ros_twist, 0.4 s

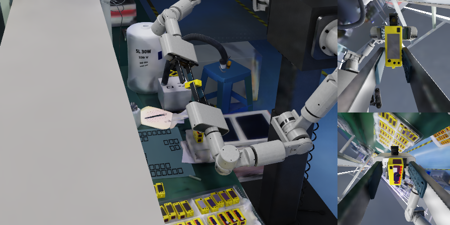R 476 43 338, -2 87 -50, -80 -31 -51, 42. L 456 92 336, 6 -89 46, 80 32 51, 24. Camera 848 1415 1064, -18 -84 -52, -98 22 0

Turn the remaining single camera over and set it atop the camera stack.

right_twist: {linear: {x: -0.006, y: 0.029, z: -0.013}, angular: {x: 0.00, y: 0.00, z: 0.00}}
right_gripper: {position: 0.000}
left_twist: {linear: {x: 0.001, y: -0.002, z: -0.002}, angular: {x: 0.01, y: 0.00, z: 0.00}}
left_gripper: {position: 0.000}
